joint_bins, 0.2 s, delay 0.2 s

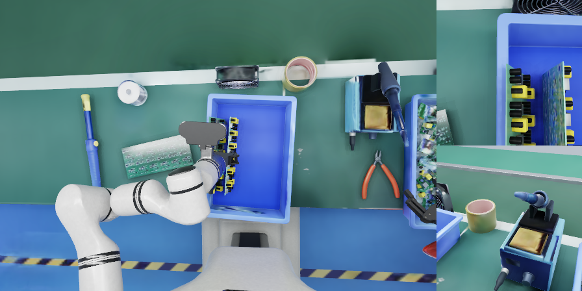R joints -19 103 -22 -100 -93 -110 119, 227 -411 169, 73 32 -60, 38 -92 -2, 62. L joints -65 -94 118 100 115 100 -253, 312 58 103, 14 -11 -98, -8 -99 11, 22. Camera 355 -11 865, -2 12 -99, -2 -99 -12

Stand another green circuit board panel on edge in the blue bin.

128 128 128 128 128 128 128 255 111 122 136 114 128 141 124 95
